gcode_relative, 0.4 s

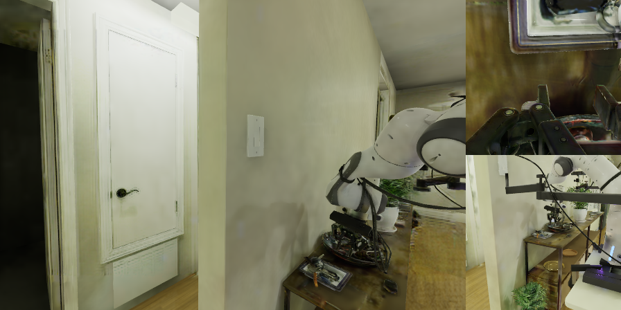R 560 -415 90, 20 -3 -98, 98 -9 20, 44. Camera 361 479 531, 69 -72 -5, -72 -69 1

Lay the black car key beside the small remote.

G91 G1 X29.5 Y2.8 Z2.7 A-0.3 B-2.6 C-2.0 S44.2
